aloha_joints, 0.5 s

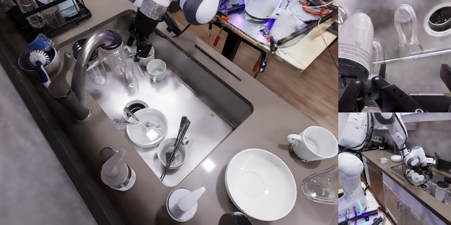R joints 12 32 -20 -124 19 183 -2, 658 -136 28, 45 -20 -87, 33 94 -5, 79. Camera 903 339 536, -31 -34 -89, -74 67 0
[0.208, 0.558, -0.341, -2.168, 0.336, 3.196, -0.032, 0.90]

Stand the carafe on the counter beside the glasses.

[0.153, 0.633, -0.296, -2.102, 0.347, 3.175, -0.020, 0.91]
